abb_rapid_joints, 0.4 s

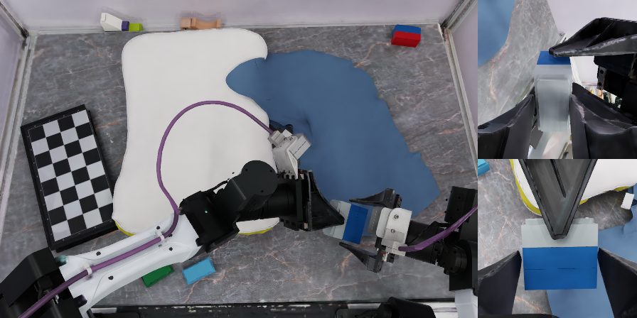R joints -14 49 46 -66 -66 -81, 181 -202 193, 36 85 -38, 93 -29 23, 75. L joints -58 101 67 13 22 -60, 195 -172 197, 15 -94 -32, -32 -35 88, 31. Camera 57 -14 884, 34 1 -94, -2 -100 -1
T_ROB_R: MoveAbsJ [-13.9,48.7,45.6,-65.8,-65.8,-81.2], vmax, fine, tool0;
T_ROB_R: g_MoveTo 75.3;
T_ROB_L: MoveAbsJ [-57.8,100.7,67.2,13.0,21.7,-59.9], vmax, fine, tool0;
T_ROB_L: g_MoveTo 31.0;

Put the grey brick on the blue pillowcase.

T_ROB_R: MoveAbsJ [-14.0,48.7,45.7,-65.9,-65.9,-81.2], vmax, fine, tool0;
T_ROB_R: g_MoveTo 35.7;
T_ROB_L: g_MoveTo 0.0;
